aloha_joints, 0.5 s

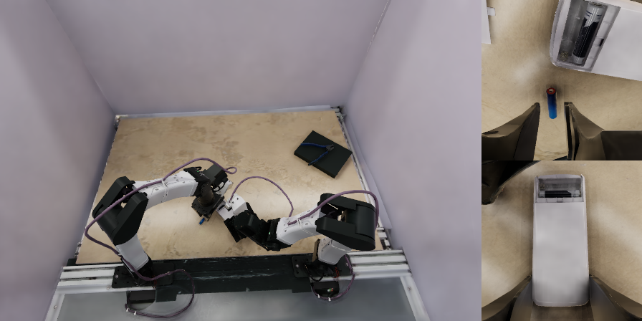R joints 74 87 24 23 26 19, 165 -20 19, 62 51 -60, 63 -77 0, 54. L joints -45 100 62 -45 0 -7, 199 100 28, 6 -5 -100, -62 -79 0, 29. Camera -182 -33 945, 56 -1 -83, -5 -100 -2
[-0.781, 1.748, 1.079, -0.789, -0.004, -0.124, 0.30, 1.296, 1.518, 0.423, 0.400, 0.454, 0.325, 0.57]

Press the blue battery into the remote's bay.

[-0.777, 1.765, 1.047, -0.728, -0.004, -0.128, 0.31, 1.293, 1.516, 0.418, 0.370, 0.429, 0.325, 0.15]
